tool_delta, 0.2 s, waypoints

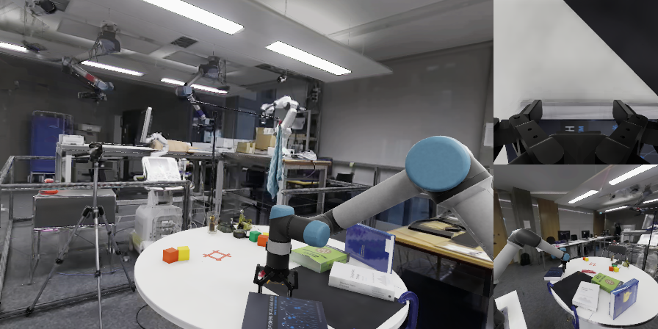R 129 488 923, -1 100 1, 99 1 -12, 84. Camera 530, 0 6 100, 100 -7 0

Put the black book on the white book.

R505499470499500499501
